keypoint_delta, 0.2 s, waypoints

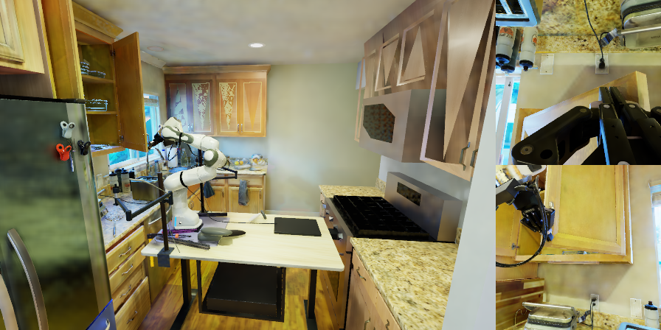R -782 248 1841, -74 66 15, -19 2 -98, 0. Camera 772, 0 20 98, 100 0 0

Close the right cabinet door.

R475500468496496497496496497
